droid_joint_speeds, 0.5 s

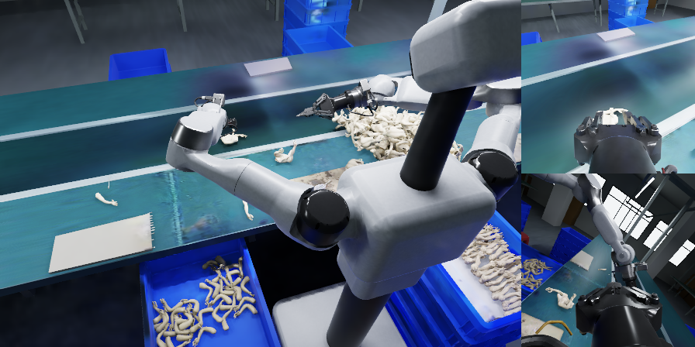R joints -145 -40 104 93 57 24 -35, 509 53 308, 8 97 -22, 84 5 54, 0. L joints 141 48 -84 -67 -105 17 8, 767 253 126, 68 -32 -66, -43 -90 0, 39. Camera -370 440 981, 68 -19 -71, -28 -96 0

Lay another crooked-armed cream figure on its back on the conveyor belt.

[0.00, 0.00, 0.00, 0.00, 0.00, 0.00, 0.00, 1.00, -0.17, -0.10, 0.25, -0.11, 0.35, -0.32, 0.47, 0.55]
